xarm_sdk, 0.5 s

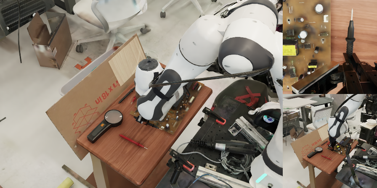R 493 138 56, -1 2 -100, -24 97 2, 9. Camera -7 684 1165, 43 -45 -78, -72 -70 0
arm.set_servo_cartesian([492.6, 137.9, 55.9, 179.0, -0.3, -166.2])
arm.set_gripper_position(90)

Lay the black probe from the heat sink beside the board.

arm.set_servo_cartesian([503.1, 138.3, 24.1, 179.7, 0.0, -165.9])
arm.set_gripper_position(4)
